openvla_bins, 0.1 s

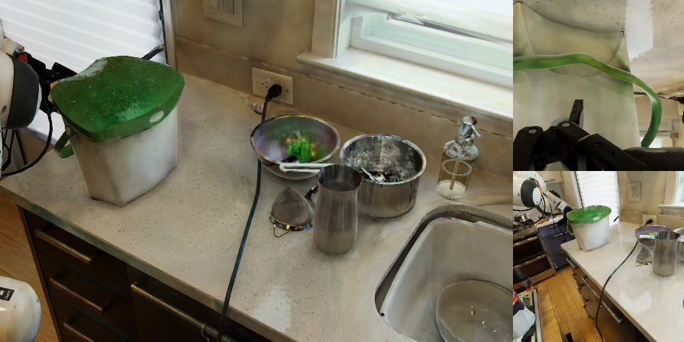R -389 -147 1385, 82 51 25, 13 -60 79, 83. Camera 836, 0 -80 -60

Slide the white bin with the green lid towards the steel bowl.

137 133 126 127 130 123 255
